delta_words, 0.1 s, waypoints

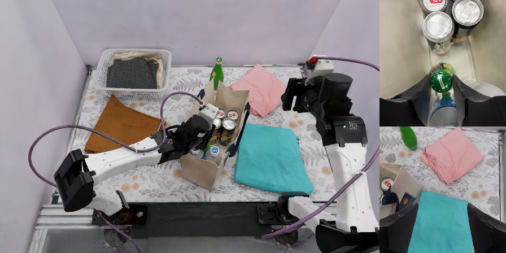R 326 621 489, -9 43 90, 100 1 10, 66. L 45 788 438, 45 58 68, 84 1 -55, 30. Camera 971, -1 86 52, 100 1 0

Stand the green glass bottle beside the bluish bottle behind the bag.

R tipaway 0 open 1 L tipaway 0 close 30
